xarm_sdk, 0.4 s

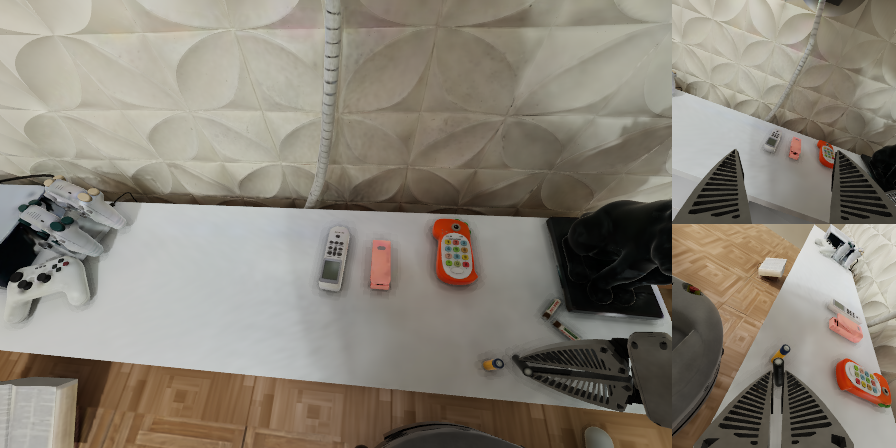R 464 -21 45, 11 72 -69, 88 25 40, 12. L 342 276 228, 92 2 -39, 14 -94 30, 119. Camera 408 233 565, 47 11 -87, 9 -99 -8
right.set_servo_cartesian([463.8, -20.8, 44.9, 149.9, -37.2, 125.1])
right.set_gripper_position(85)
left.set_servo_cartesian([342.3, 276.2, 228.2, 142.6, -60.8, 42.4])
left.set_gripper_position(844)

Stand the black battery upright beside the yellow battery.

right.set_servo_cartesian([462.2, -23.6, 45.4, 162.5, -49.8, 107.3])
right.set_gripper_position(58)
